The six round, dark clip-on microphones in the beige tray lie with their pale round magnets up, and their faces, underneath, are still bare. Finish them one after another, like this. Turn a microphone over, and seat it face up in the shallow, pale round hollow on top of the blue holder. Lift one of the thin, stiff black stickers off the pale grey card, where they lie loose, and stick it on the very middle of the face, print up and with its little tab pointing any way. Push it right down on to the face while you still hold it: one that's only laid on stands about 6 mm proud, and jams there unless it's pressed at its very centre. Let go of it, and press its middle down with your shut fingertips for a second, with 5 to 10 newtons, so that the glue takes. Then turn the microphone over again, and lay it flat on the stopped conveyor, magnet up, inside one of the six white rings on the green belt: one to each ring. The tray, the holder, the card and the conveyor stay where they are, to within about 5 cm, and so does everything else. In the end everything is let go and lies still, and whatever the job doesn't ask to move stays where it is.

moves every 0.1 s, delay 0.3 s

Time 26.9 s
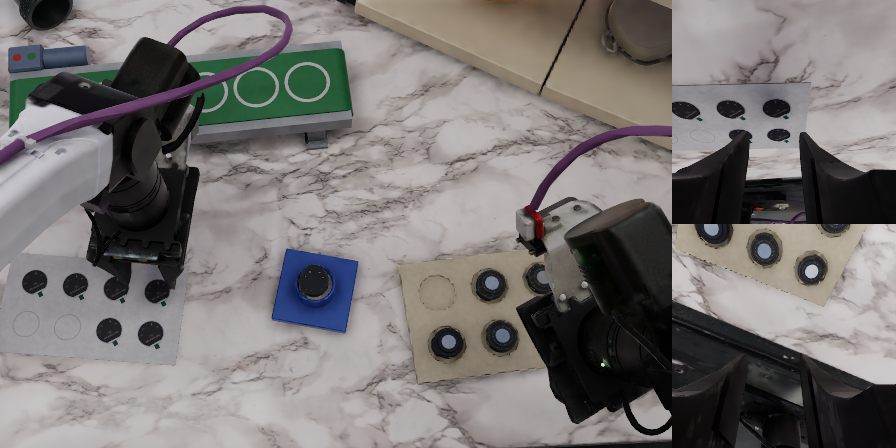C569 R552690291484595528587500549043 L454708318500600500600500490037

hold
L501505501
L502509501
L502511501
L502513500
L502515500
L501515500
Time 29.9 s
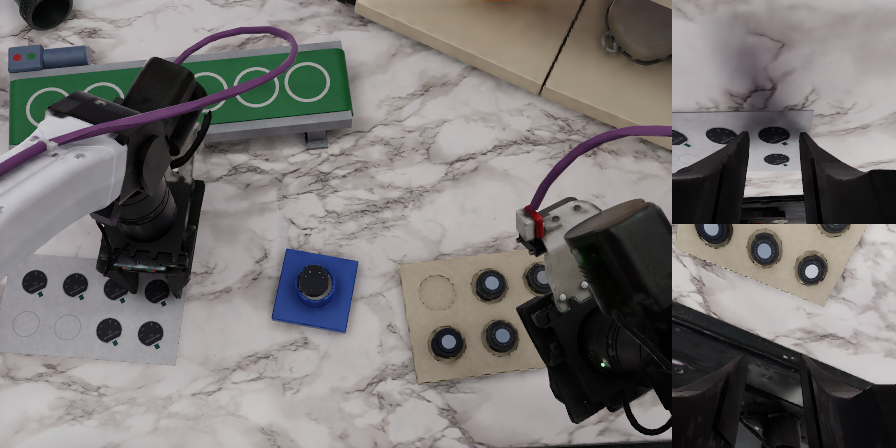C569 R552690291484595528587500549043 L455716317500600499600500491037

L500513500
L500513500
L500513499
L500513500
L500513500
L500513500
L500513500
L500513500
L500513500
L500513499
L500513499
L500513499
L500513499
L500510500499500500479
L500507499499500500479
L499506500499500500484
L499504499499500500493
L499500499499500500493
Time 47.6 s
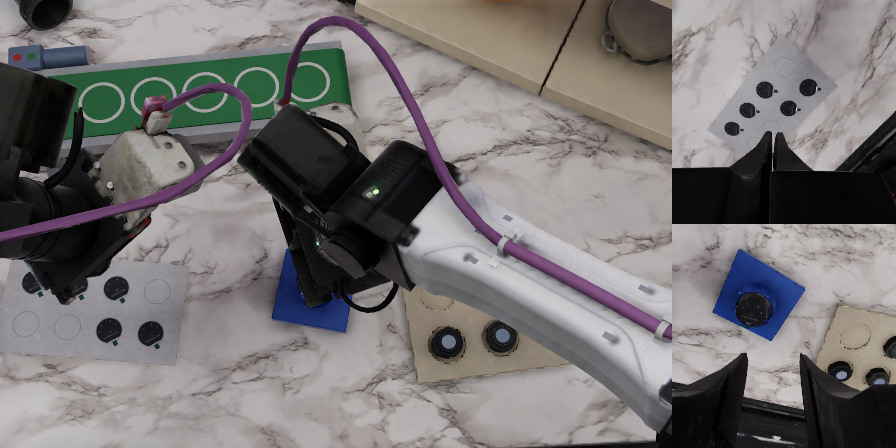C569 R501696314488595529594501534043 L450684313532591525558502419000

R489503505501503498500 L502504499
R493501503501503498500 L501503500
R494502502502502498500 L500502501
R494504501502502498500
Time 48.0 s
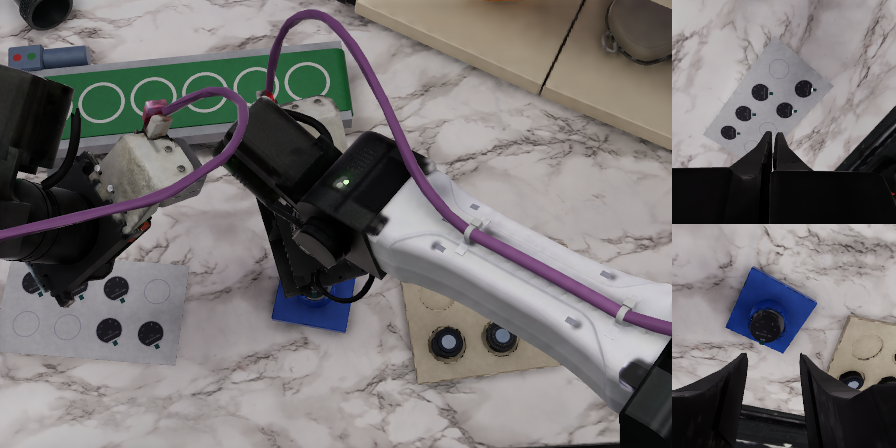C569 R497697316489595529595501532043 L450685313535591523556500417000

R493506502502502498500
R492507503502502498500
R492505504502502499500
R493501504503501499500
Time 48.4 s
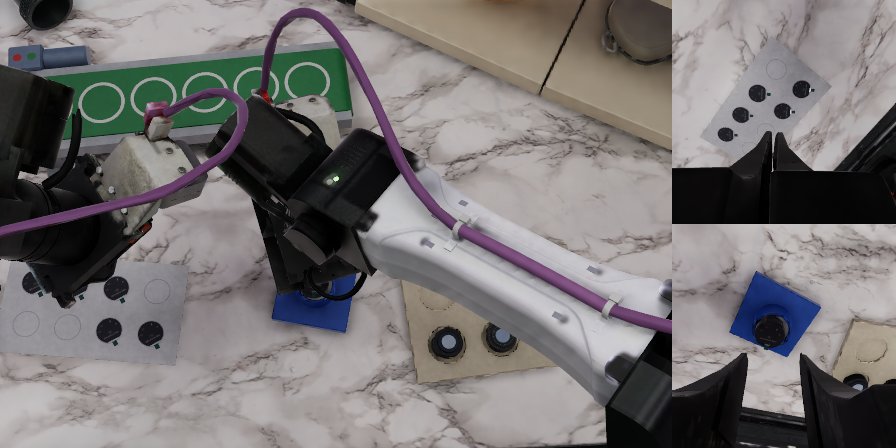C569 R495698316490595529595501531043 L450686312535591522556498417000

R494498504503501500500
R494497504503501500500
R494497504503501500500
R493497504503501500500
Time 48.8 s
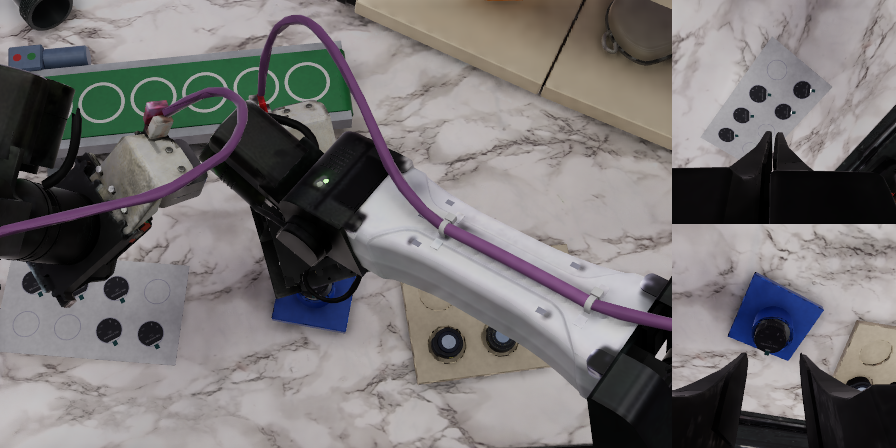C569 R495700316491596528595500530043 L450686313535591523556499417000

R495498503503501500500
R497500502
R500502501
R500502501
hold
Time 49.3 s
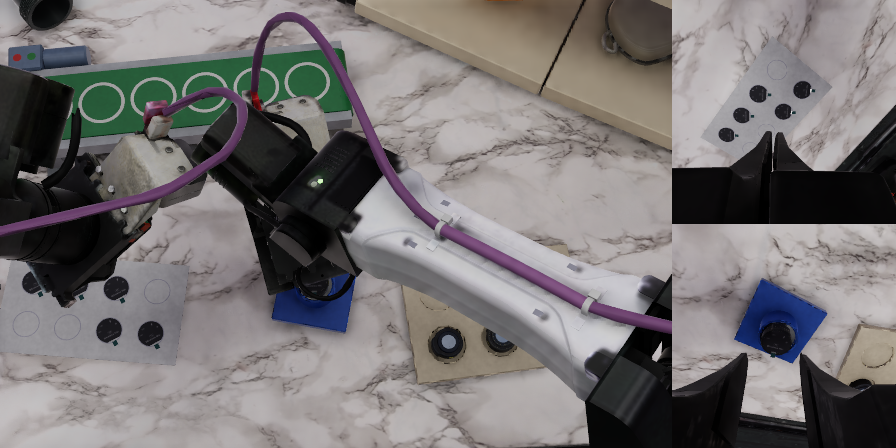C569 R493699317491595530595500530043 L450686313535591523556499417000

hold
hold
hold
hold
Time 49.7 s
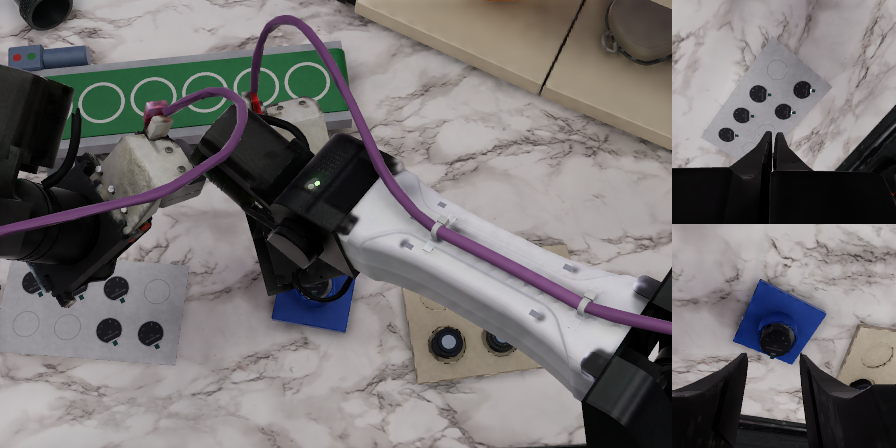C569 R494700317492595531596499529043 L450686313535591523556499417000

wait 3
L491500500
L483499500
L482499500
R501506499 L484499497
R501510500 L489499494499504500500
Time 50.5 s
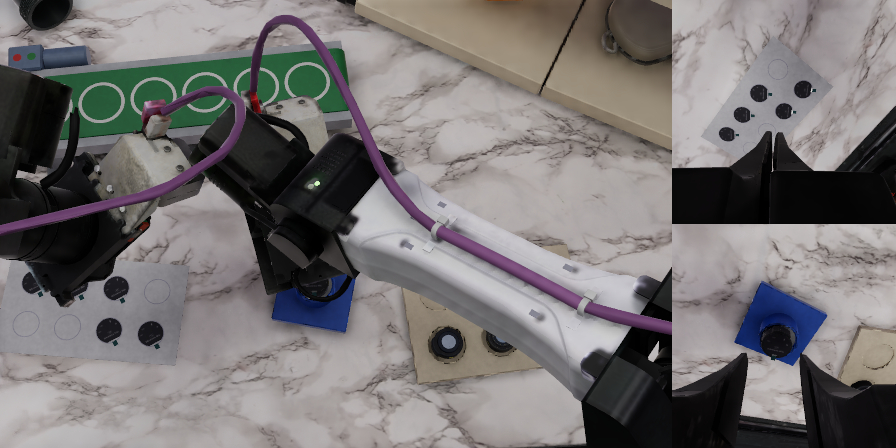C569 R493700317491595531596499529043 L449686313535591523557499418000

R502513500 L490499493499504499500
R503516498 L492499493499504499500
R504517498 L495499493499504498500
R504517498 L497499492498504498500
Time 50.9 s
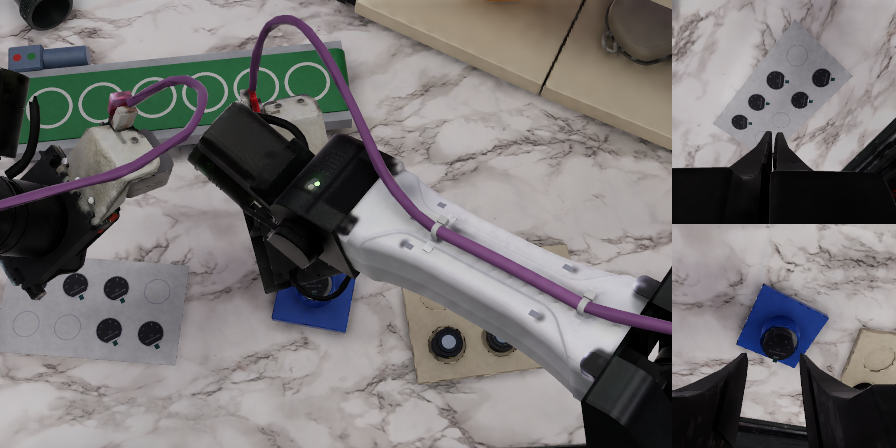C569 R493700318490594532596500529043 L443686315533591525559501419000

R504514498 L499499492498504498500
R504513498 L501499492498503498500
R503512499 L503499493498503498500
R504511498 L503499493498503498500
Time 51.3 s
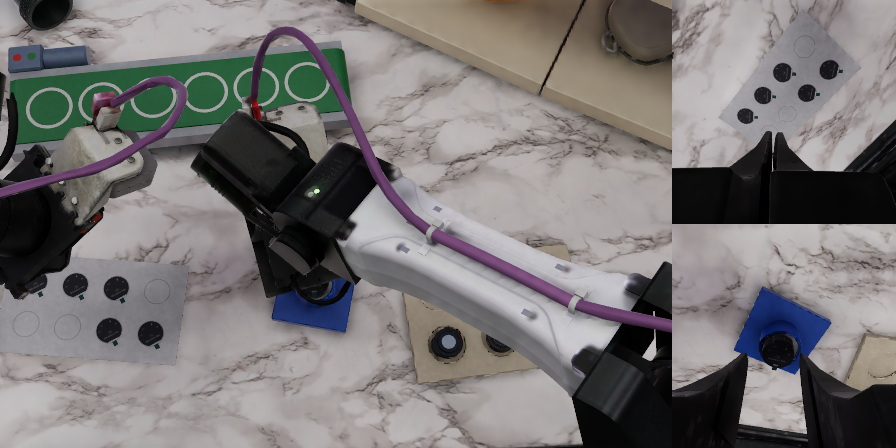C569 R493703318490594532596500529043 L440686315533591525559501419000

R504510498 L503498493498502498500
R505509497 L503498493498502498500
R505507498 L503498494
R505507497 L503498496
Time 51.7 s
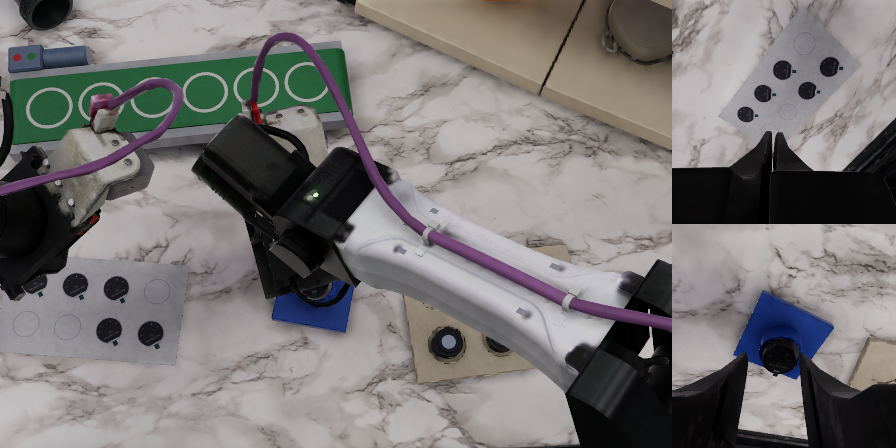C569 R493704318490594532596500529043 L440686314533591524558501418000

R505507497 L502498498
R505506498
R503504499
R502502500
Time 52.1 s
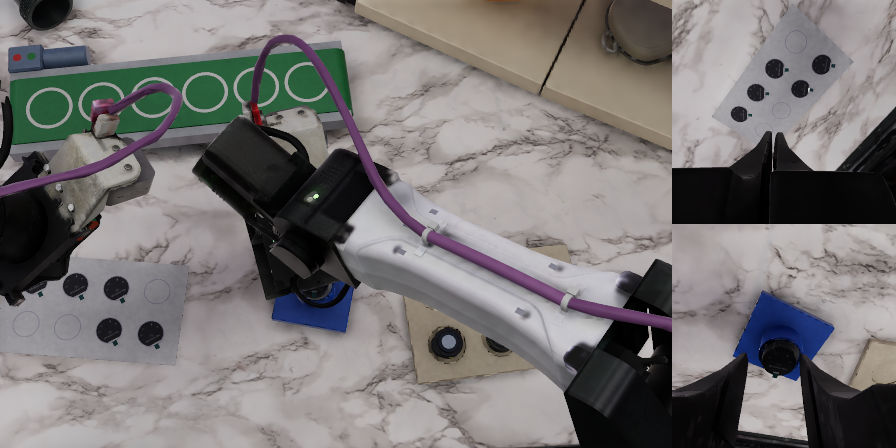C569 R493705318490594532596500529043 L440686313535591522557498418000

hold
hold
hold
hold
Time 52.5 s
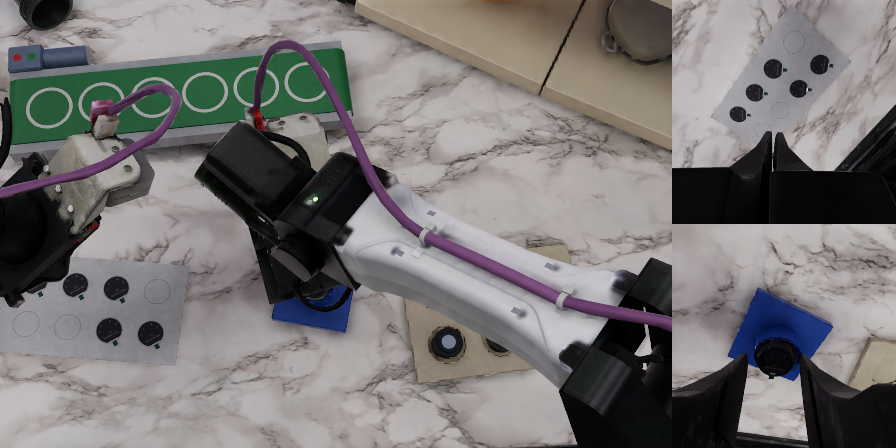C569 R493706317491595531596499529043 L440686312535591522557498418000

R500500500500500500474 L500500501501500500540
R500500500500500500474 L500500501501500500540
R500499500500500500481 L500500501501500500540
R500500500500500500491 L500500501501500500519
R500500500500500500490 L500500501501500500515
R500500500500500500490 L500501501500500500508
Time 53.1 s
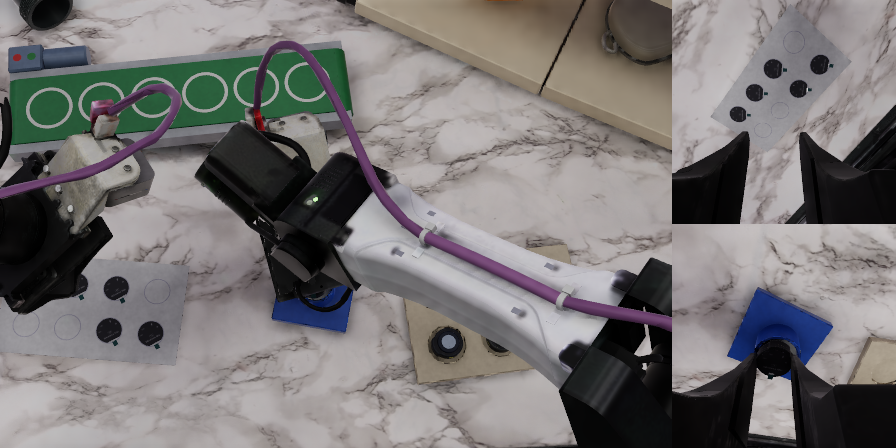C569 R494706317491595531596499529028 L440686312535591522557498418038

hold
hold
hold
hold
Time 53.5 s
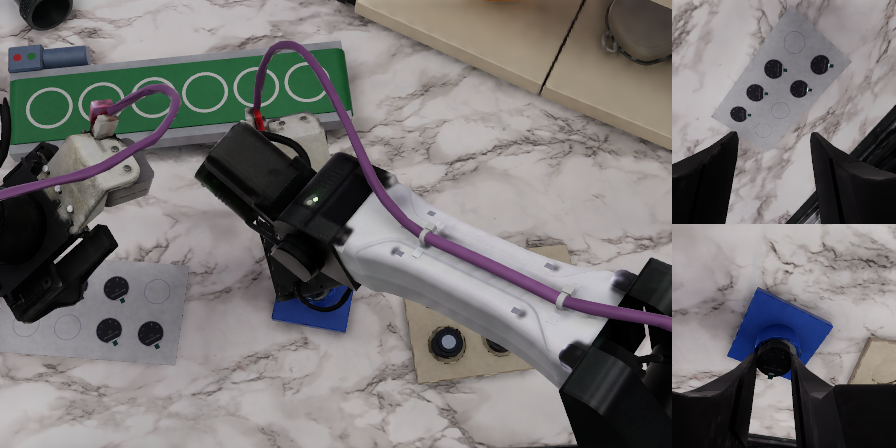C569 R494706317491595531596499529028 L440685313535591523557499418055

hold
R499495501 L503501500500501499500
R498490501 L507500499501501497500
R498482501499500504490 L514500499502503494500
R499475501498500508490 L519499498503503491500
R499472502497501515490 L528496497505505486500
R500468501496501522490 L535493498507505483500
R500465500497501527490 L540492498507505480500
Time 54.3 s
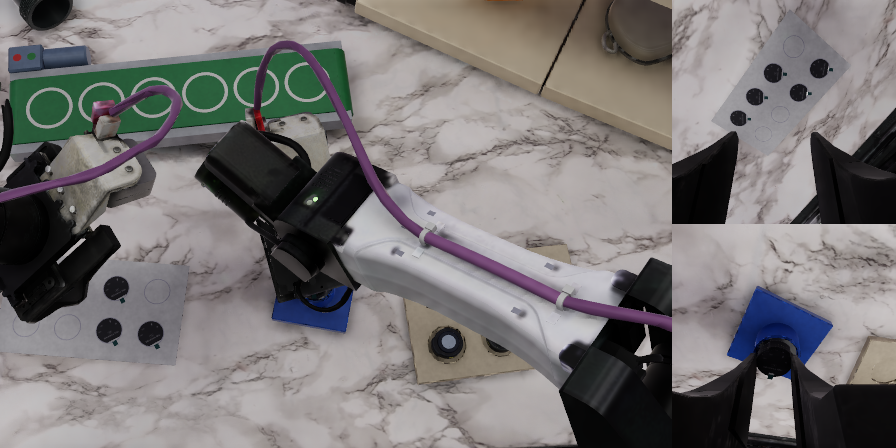C569 R494706317491595530596500529028 L442686313537590523555498417055

R497463500497501531490 L542491499507505479500
R492464501498500533490 L543491500507505478500
R489466502498500534490 L543491501507505477500
R489467501498500534490 L544490501508505477500
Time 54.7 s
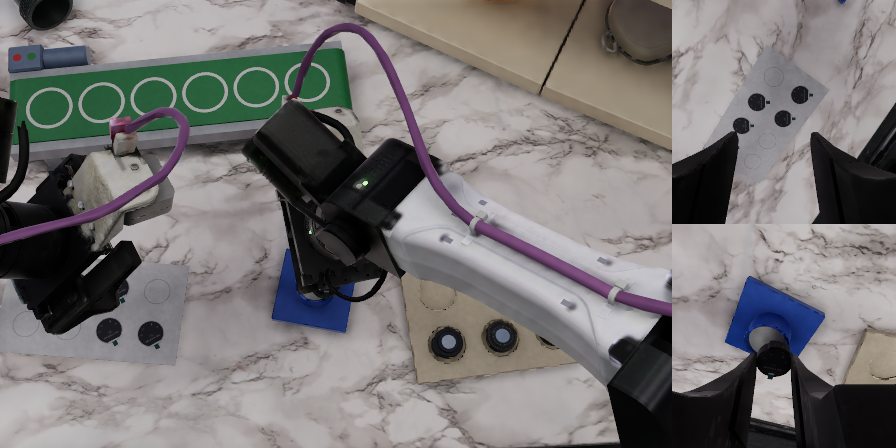C569 R497704316479595524596515525028 L450686311550583525549497413055

R489466501498500534490 L544488502508506476500
R490465501499500535490 L544487503509506476500
R490463501499501536490 L544485504509506476500
R491463501499501536490 L544485504509506476500
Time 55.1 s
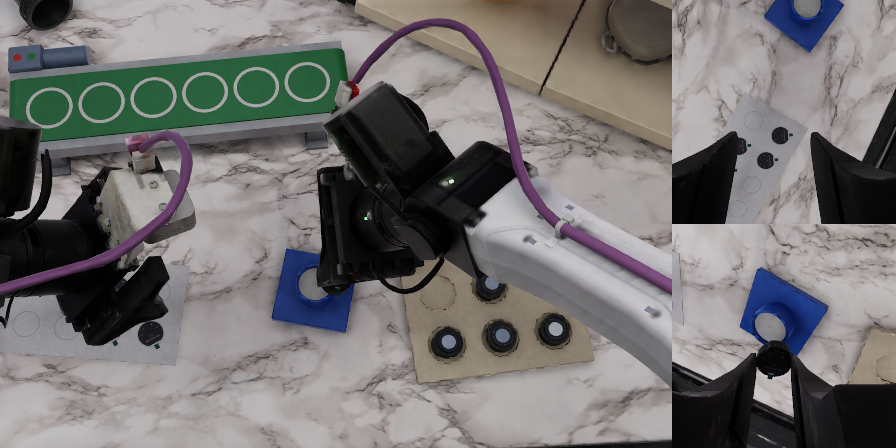C569 R500700316457588520590539521028 L462686310566570526543494410055

R491461501499500536490 L544483505509506476500
R492461501499500536490 L543482506509506476500
R494460501500500536490 L543482506510506476500
R495461499500500536490 L543483506509506476500
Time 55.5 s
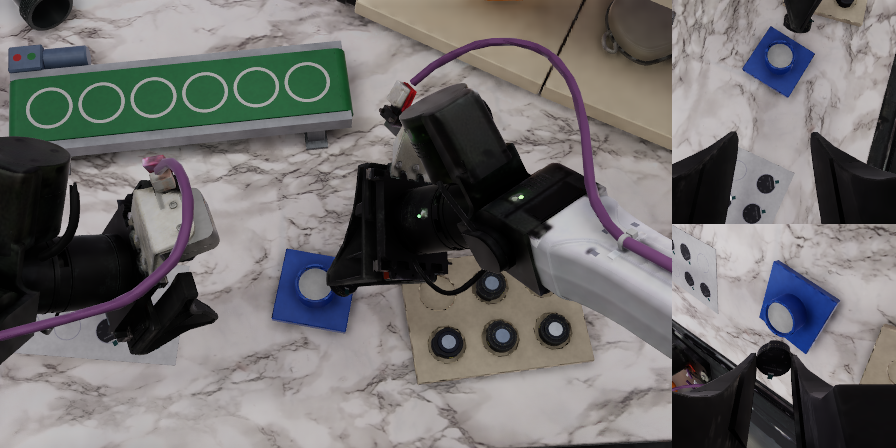C569 R502698315437575517577562514028 L473686309580555525535492407055

R496460499500499536490 L543484506509506476500
R497459500501499535490 L541482508509505476500
R497459500502498533490 L537480509510504478500
R497462500503498529490 L531478509509503480500
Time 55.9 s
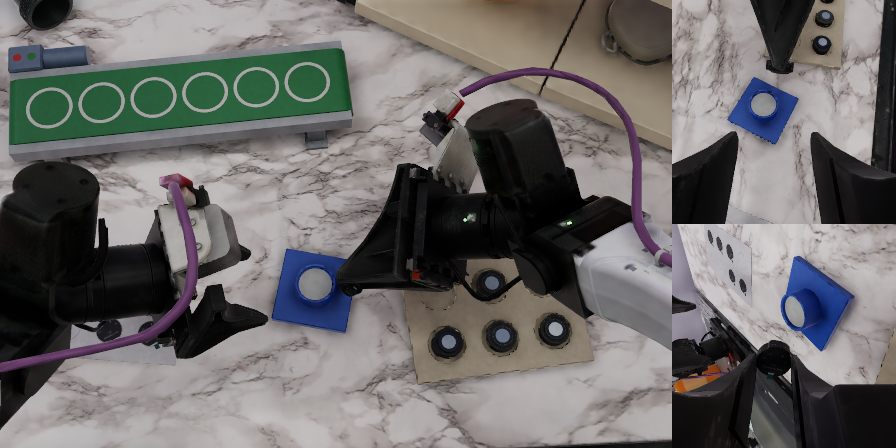C569 R504696315420558516559581505028 L484686309590537523527493404055

R497466499503497526490 L526477508509503482500
R499472499502497523490 L521479507508502484500
R500476499502497520490 L518482505507502487500
R501478498502497518490 L515485503505501489500
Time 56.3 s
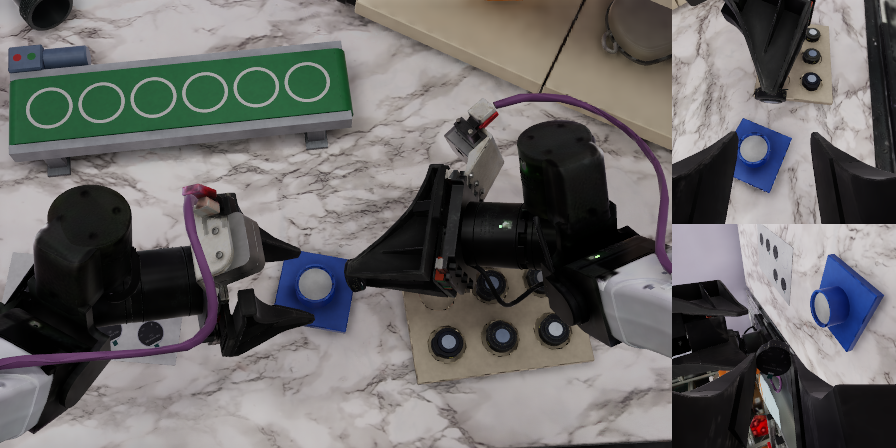C569 R505691315409536518537593500028 L494686309596521519521494402055

R500478498503497514490 L511487503504501491500
R502479497503497516490 L510490503503500492500
R504480497502498517490 L509493504502500493500
R506482496501499519490 L510494503502500493500
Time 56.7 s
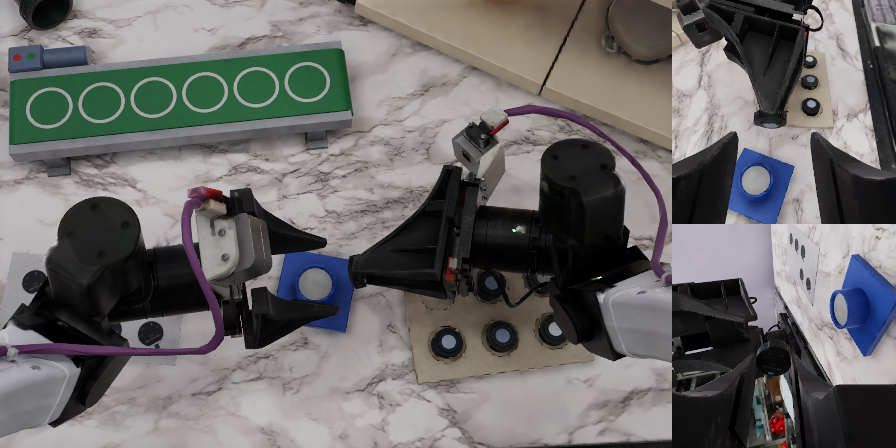C569 R505689314404522518522597498028 L499683310598510517517498402055

R504482496501498516490 L508494503502500494500
R502478497504498512490 L505493503501499495500
R500476498506497509490 L503492504501499496500
R500480498506498506490 L502494503500499497500
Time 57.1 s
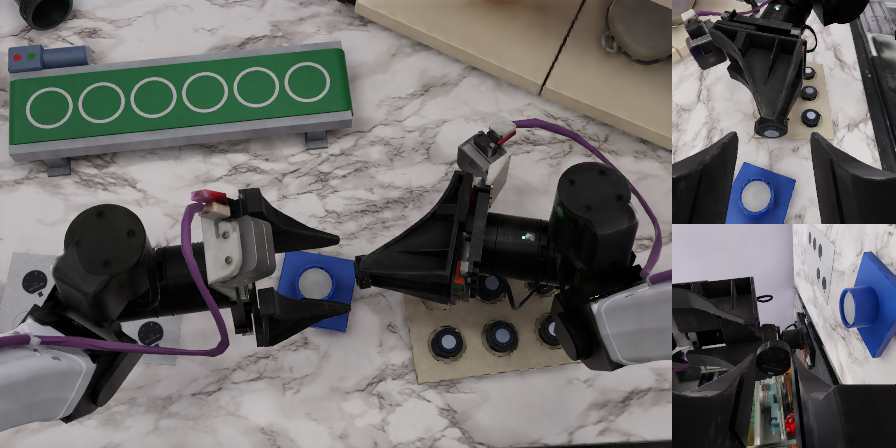C569 R507689314403512519510599493028 L502683311599505516516499401055

R501486498504498504490 L502496503
R501490498503498503490 L502498503
R501493498502498502490 L501498503
R500495499 L501498503
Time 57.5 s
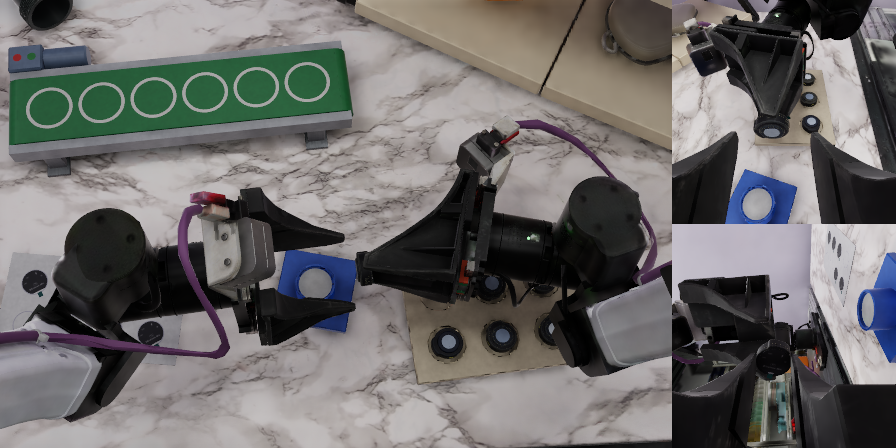C569 R507686314402504519503600495028 L503682311599502515515500401055

R500497500 L501498503
L501498503
L501499503
L501499502
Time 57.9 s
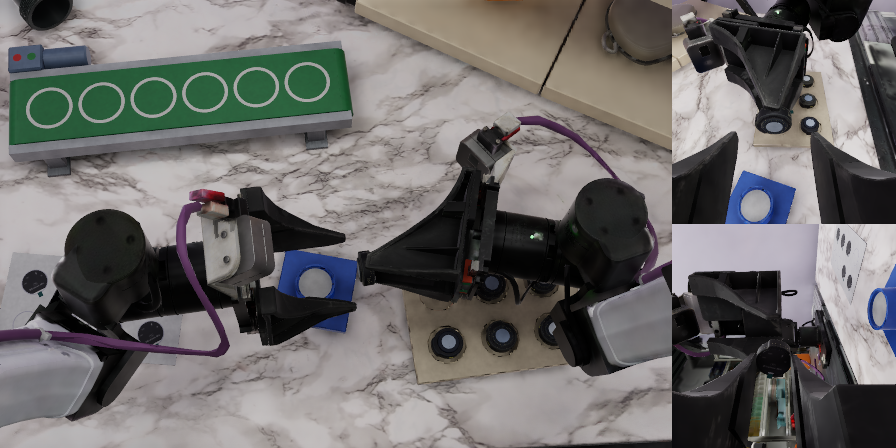C569 R507684313402502518501600497028 L503682311599501515515499401055

L501498502
L500498502
L500498503
L500498503
L500498502
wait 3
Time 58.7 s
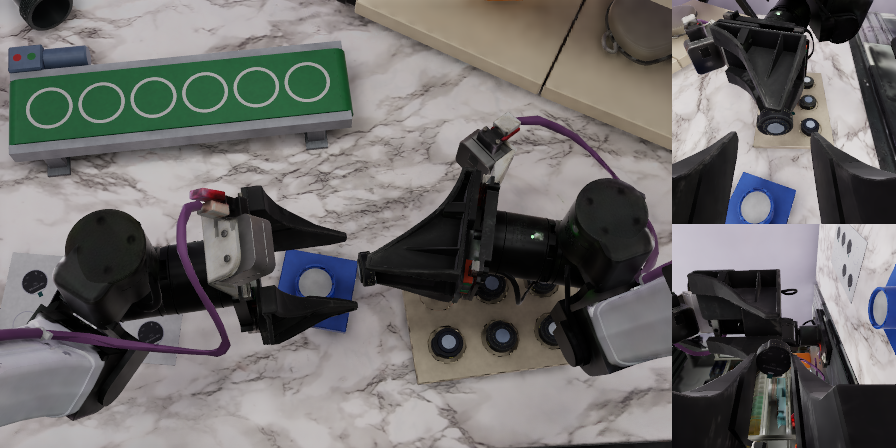C569 R507684313401501517501600497028 L503681311599501515515499401055

hold
L503501501
L506501502
L507501503
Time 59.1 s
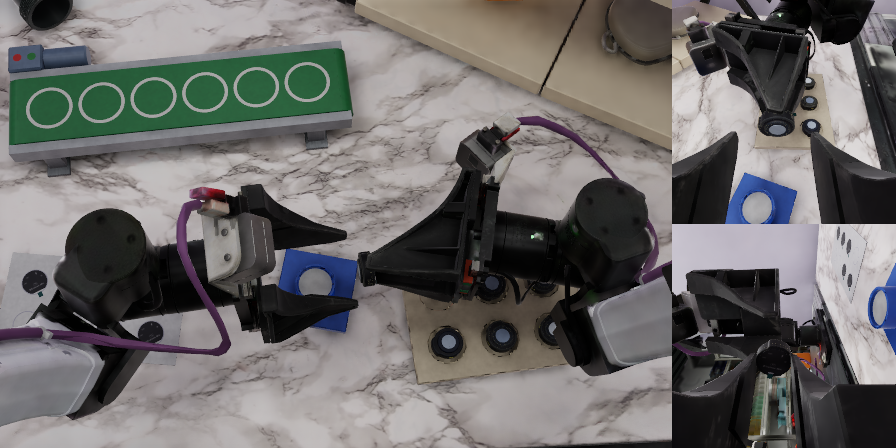C569 R507684313401502517501600497028 L503681311599501516516499401055

L509503500
L509505498
L508506498
L505505500
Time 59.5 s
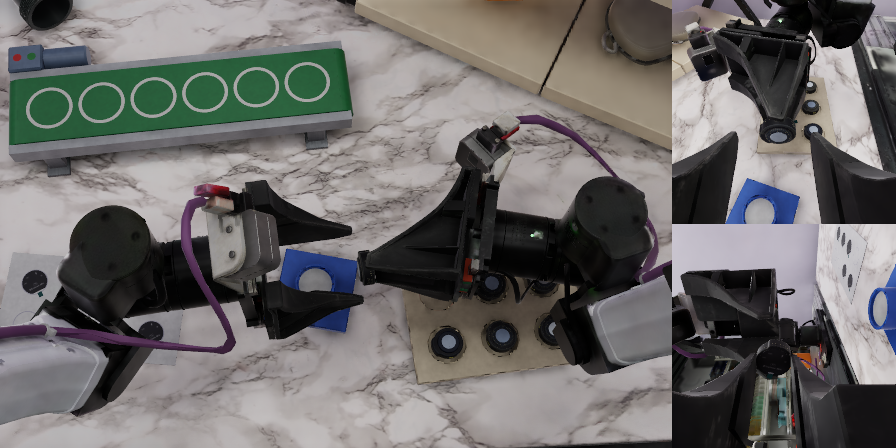C569 R507684314401502517501600497028 L504680312599500516516500401055

L502505501
L500504501
L500504500
L500504500
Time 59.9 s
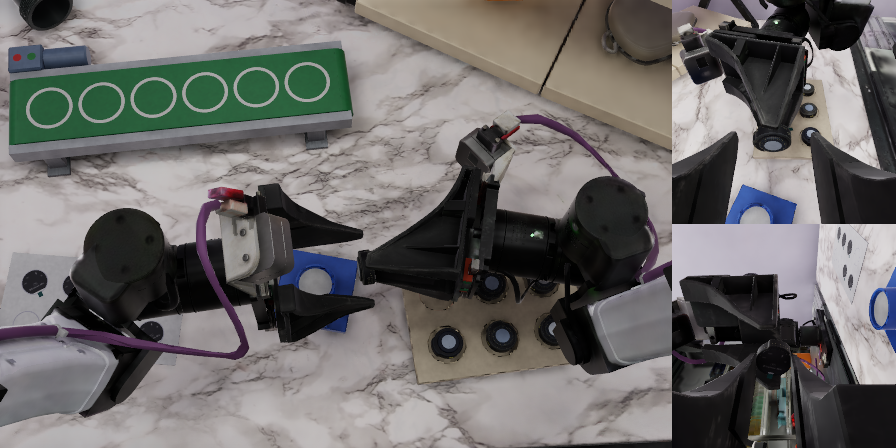C569 R507684314401501517501600497028 L507680311599500515515500401055

L500504500
L500504500
L500503500
hold
hold
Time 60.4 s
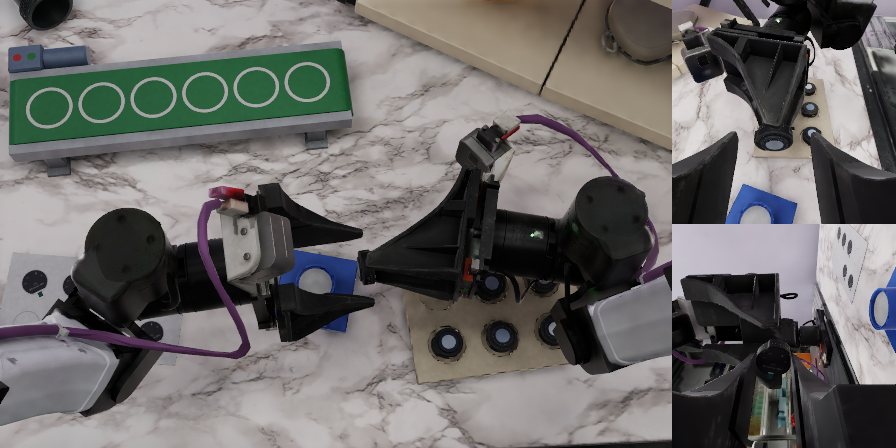C569 R507684314401501517501600497028 L507681312599500516516499401055

hold
hold
L500500500501500500460
L500499500501500500460
L500500500501499500460
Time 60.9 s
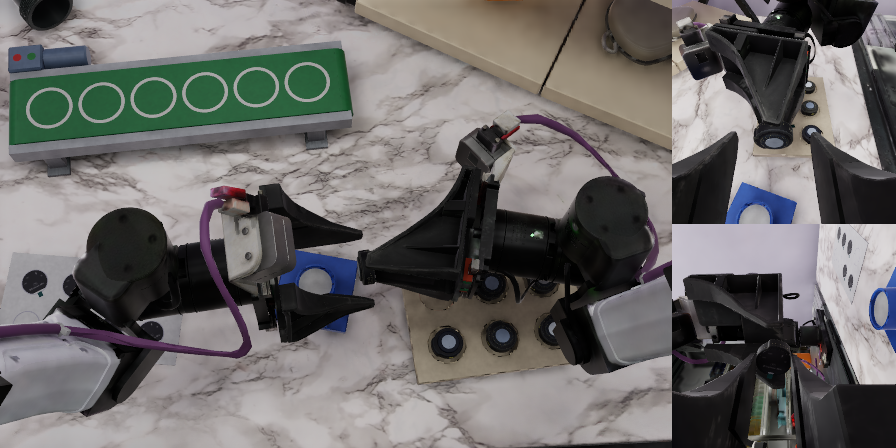C569 R507684314401501517501600497028 L507682312599501516516499401055

L500500499501500500471
L500500499501500500471
L500500499500500500471
hold
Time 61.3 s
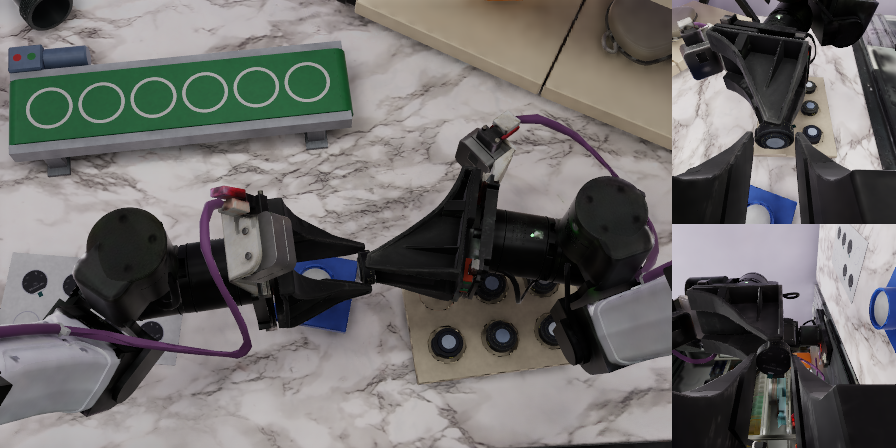C569 R507684313401501517501600497028 L507682312599501516516499401030

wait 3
R499500500500500500516
R499500500500500500517
R499500500500500500514
hold
hold
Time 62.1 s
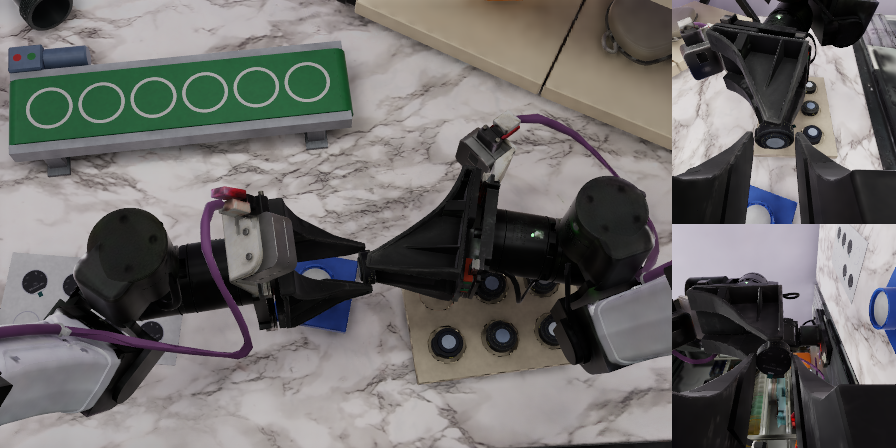C569 R507684314401501517501600497035 L507682312599501516516499401030

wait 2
R506501501
R511501502
R519501501503499493500 L494500502
R526501501505497486500 L488500504500499501490
R528501496507494479500 L477501510497497507490
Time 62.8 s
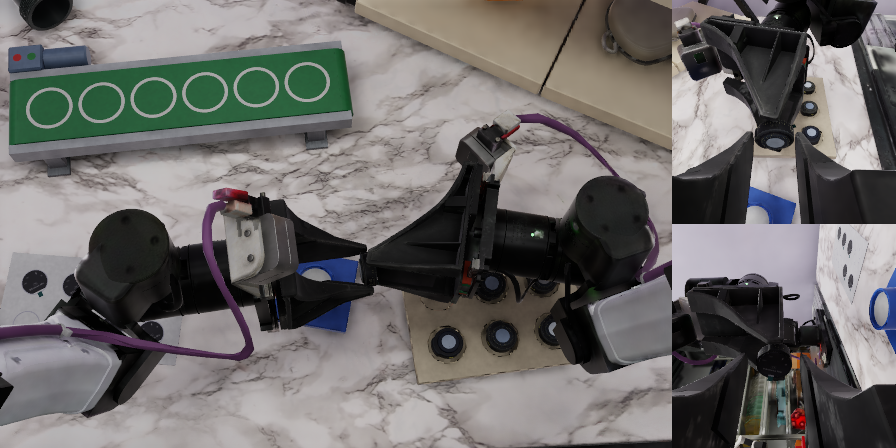C569 R507684314402501517501600497043 L507682311599501516516499401030

R526504493506492474500 L467501516494496513490
R524518487502491471500 L461501519492496518490
R524530481497492469500 L460502521490496522490
R521531479494493474500 L472508513489499518490
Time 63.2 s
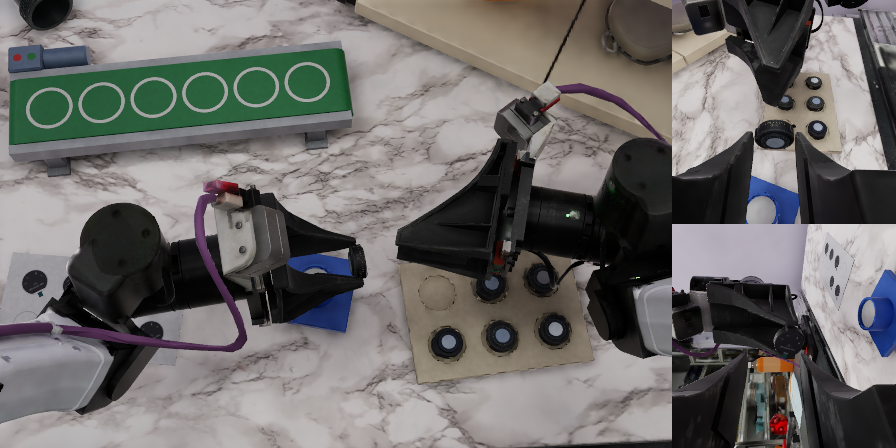C569 R514680317402507520509599506043 L505682313598502518518498402030

R522527477496493473500 L471516510486499520490
R521523476499493473500 L468520508484499521490
R516521477498494478500 L473513507487499517490
R513521476499495478500 L469507512489498517490
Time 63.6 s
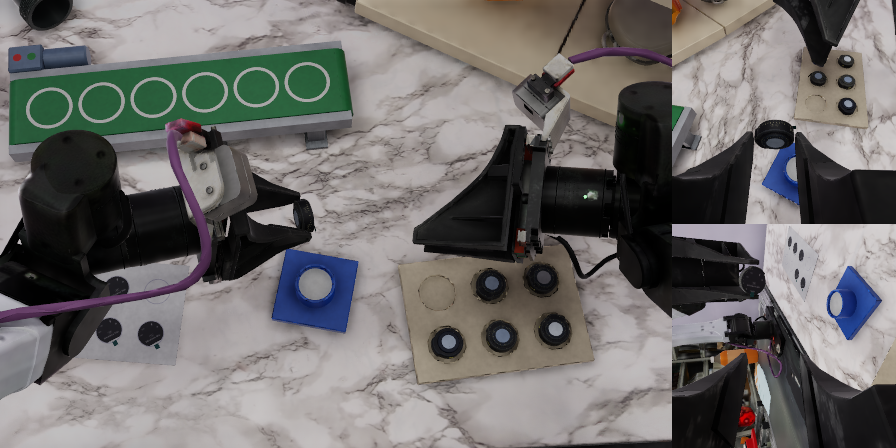C569 R519680318406529518532593517043 L492679322594520528529498404030

R511520476499495477500 L467510512488497519490
R507516480499496481500 L471508511489497516490
R504513480501495480500 L468509515489496517490
R503515480502495478500 L465514513486496519490
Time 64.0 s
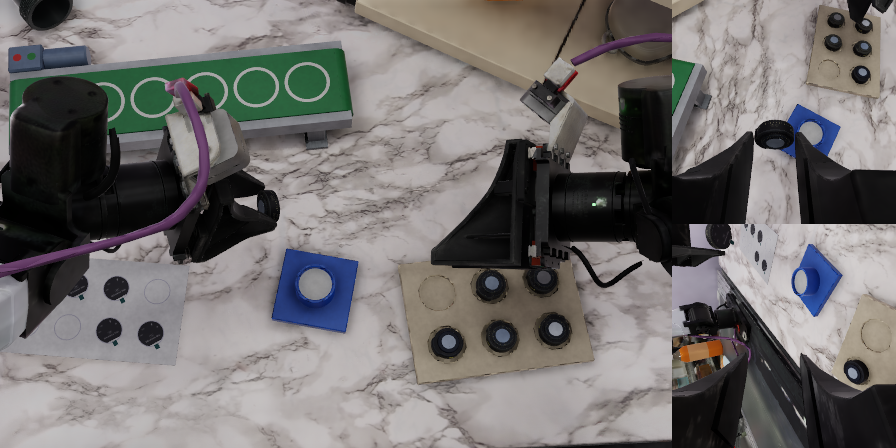C569 R524684315414548516551583522043 L484681327588538528533493406030

R502514483501496482500 L471512511488496516490
R502514485502495480500 L467509515488495518490
R504516487503496478500 L464510513488495519490
R503515488502497481500 L470507512489496516490
